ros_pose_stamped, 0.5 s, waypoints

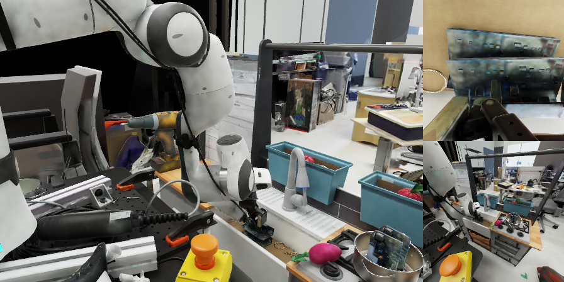R 653 79 -55, 35 9 -93, -14 99 4, 56. Camera 70 -558 512, 53 79 -31, 83 -56 0
pose: {position: {x: 0.6534, y: 0.0789, z: -0.0550}, orientation: {x: -0.067, y: 0.981, z: 0.032, w: 0.180}}
gripper: {position: 0.0555}

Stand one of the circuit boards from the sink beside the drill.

pose: {position: {x: 0.6186, y: 0.0680, z: 0.0360}, orientation: {x: 0.009, y: 0.990, z: 0.076, w: 0.118}}
gripper: {position: 0.0154}
